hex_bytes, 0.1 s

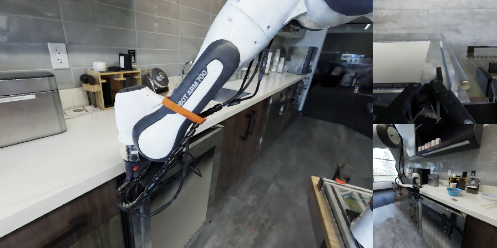R -112 441 412, 4 100 -2, -63 1 -78, 48. Camera 332, 2 40 92, 100 -5 0

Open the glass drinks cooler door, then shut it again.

8508037287FC7F680300C
